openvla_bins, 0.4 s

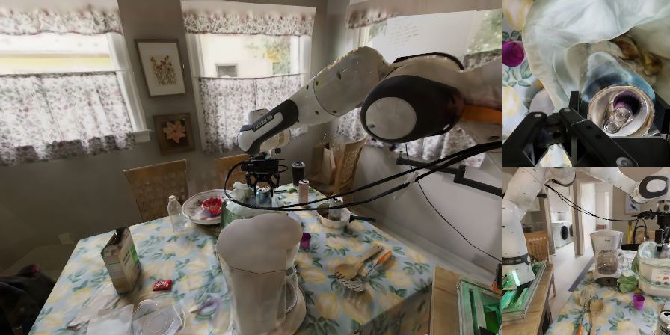R 54 113 858, 9 93 37, -98 1 22, 67. Camera 663, -7 -93 -36

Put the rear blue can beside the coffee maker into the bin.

127 142 134 128 128 128 191
